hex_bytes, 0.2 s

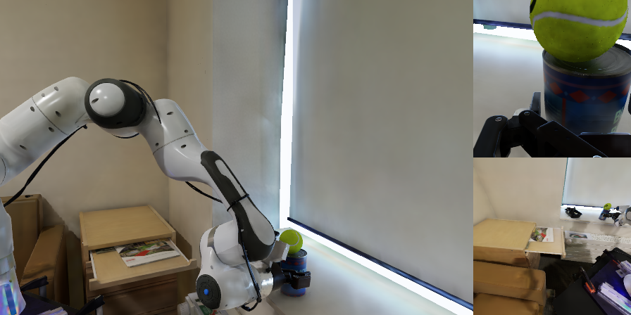R 167 423 883, 65 21 73, 75 1 -67, 90. Camera 529, 0 12 99, 100 -1 0

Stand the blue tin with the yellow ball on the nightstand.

80A8018028087FB7FB71B
